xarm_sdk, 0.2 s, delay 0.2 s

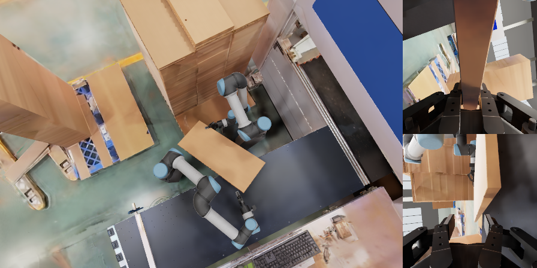R 417 23 108, -95 3 -32, 32 0 -95, 44. L -225 59 -144, -13 -99 -5, -32 0 95, 17. Camera 196 -194 1941, -18 8 -98, 42 91 0
right.set_servo_cartesian([416.5, 22.7, 108.0, -108.8, -0.7, 88.3])
right.set_gripper_position(444)
left.set_servo_cartesian([-225.2, 59.1, -143.9, 93.0, -18.5, -8.5])
left.set_gripper_position(174)

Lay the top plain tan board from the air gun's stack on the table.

right.set_servo_cartesian([410.8, 9.7, 134.8, -109.0, -0.9, 88.3])
right.set_gripper_position(446)
left.set_servo_cartesian([-219.8, 56.8, -138.3, 93.0, -18.8, -8.3])
left.set_gripper_position(0)
